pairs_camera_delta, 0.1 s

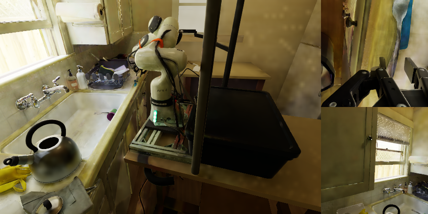R -212 -307 1601, -29 75 59, -96 -19 -22, 32. Camera 600, 0 -86 -51

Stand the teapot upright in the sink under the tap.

position x=+9 y=+14 z=-79 rotation rx=+3.9 ry=-6.1 rz=-5.2 grip=+1
